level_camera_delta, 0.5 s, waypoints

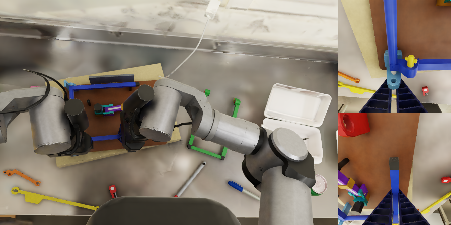R -31 801 195, -26 96 3, 13 7 -99, 12. L -160 814 143, 0 100 -1, 99 0 12, 10. Camera 878, 13 94 32, 99 -14 0

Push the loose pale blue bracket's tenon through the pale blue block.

R500487500492500499488 L500501500501499500490
